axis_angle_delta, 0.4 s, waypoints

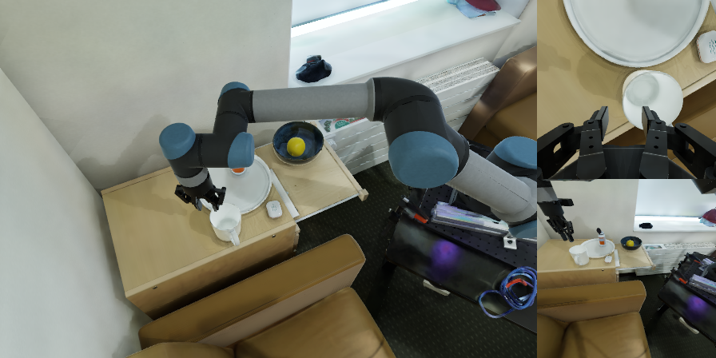R 684 487 196, -7 -3 -100, -91 -41 7, 38. Camera 306 805 1042, 27 -47 -84, -87 -49 0

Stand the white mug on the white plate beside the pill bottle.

position: -0.4 0.0 -6.5; rotation: 0.86 0.47 -0.21 0.3; gripper: 3.8
